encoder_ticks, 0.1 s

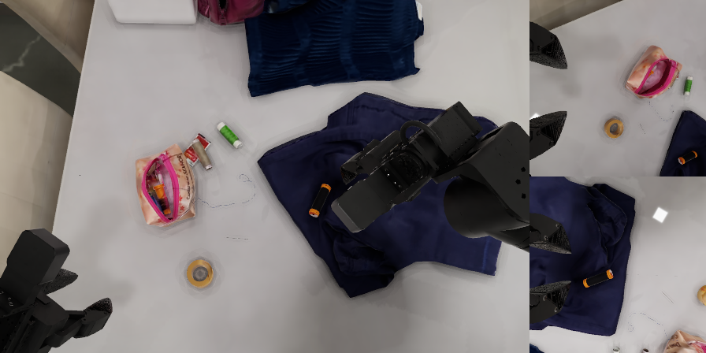R joints -39 -45 48 -120 32 28 91, 423 -139 116, 11 19 -97, 86 47 19, 37. L joints -24 93 -28 -134 83 57 -3, 353 283 146, 30 -32 -90, -73 -68 -1, 55. Camera 200 59 958, 31 -7 -95, -21 -98 0
1602,1533,2596,680,2417,2364,3087,37,1774,3105,1730,519,2988,2692,2009,55

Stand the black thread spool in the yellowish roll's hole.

1469,1623,2729,798,2435,2247,3144,35,1779,3110,1731,516,2989,2689,2008,56
